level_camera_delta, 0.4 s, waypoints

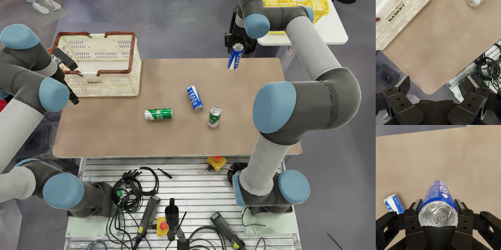R 226 790 753, 0 100 -1, 100 0 -8, 50. L -441 729 472, -1 100 2, 75 2 -66, 85. Camera 1045, 1 90 43, 100 -1 0

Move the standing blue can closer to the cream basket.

R427451517500477500460 L500500500
